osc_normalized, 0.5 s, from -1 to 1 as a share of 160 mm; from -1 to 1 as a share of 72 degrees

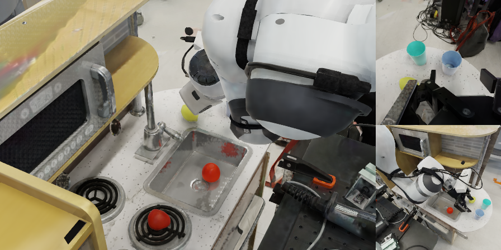R 581 -322 119, 16 -71 -68, -97 -23 1, 76. Camera 212 517 816, 38 -65 -66, -86 -51 0

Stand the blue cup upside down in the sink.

[0.037, -0.190, -0.334, 0.000, 0.000, 0.000, -0.74]
